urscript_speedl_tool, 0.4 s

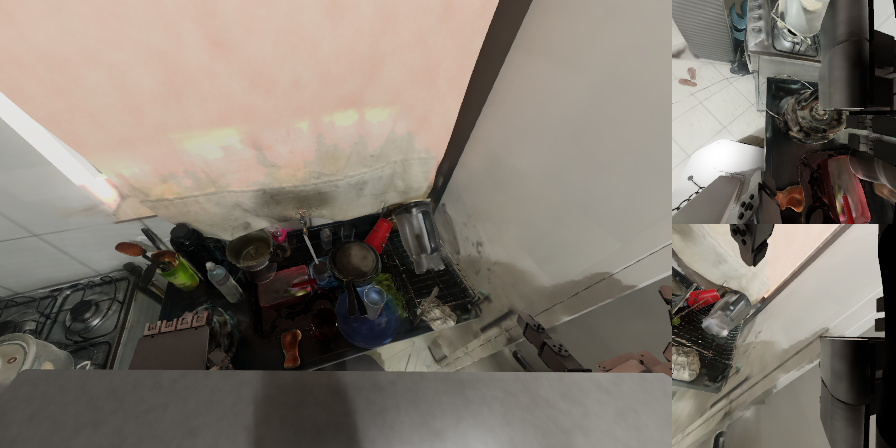R 450 466 144, 0 37 93, -100 -2 1, 162, tips -101 4 163, -213 -171 119, -193 -198 119, -52 -80 42, -34 -101 42. L -324 644 105, -12 97 -21, -86 0 52, 128, tips -106 23 157, -176 161 136, -153 183 138, -46 83 41, -29 103 40. Base. Camera 915, -1 76 66, 100 1 0

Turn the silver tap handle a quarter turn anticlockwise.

speedl(in_tool([0.000, 0.000, 0.000, 0.00, 0.00, 0.00]), a=5) # right
rq_move(0) # right
set_thumb([0.000, 0.000, 0.000]) # right
set_index([0.000, 0.000, 0.000]) # right
set_middle([0.000, 0.000, 0.000]) # right
set_ring([0.000, 0.000, 0.000]) # right
set_little([0.000, 0.000, 0.000]) # right
speedl(in_tool([0.000, 0.000, 0.000, 0.00, 0.00, 0.00]), a=5) # left
rq_move(61) # left
set_thumb([0.000, 0.000, 0.000]) # left
set_index([0.000, 0.000, 0.000]) # left
set_middle([0.000, 0.000, 0.000]) # left
set_ring([0.000, 0.000, 0.000]) # left
set_little([0.000, 0.000, 0.000]) # left
set_base([0.006, 0.011, 0.099])
